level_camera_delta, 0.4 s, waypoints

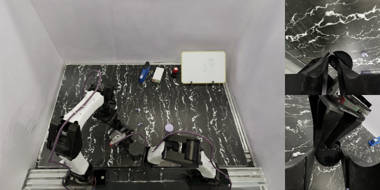R -126 867 353, -63 -5 78, 69 -48 53, 49. L -151 867 365, -3 99 -12, 44 13 89, 16. Camera 975, 0 84 54, 100 0 0

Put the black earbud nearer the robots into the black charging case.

R500499500500500501489 L498499500499499500515
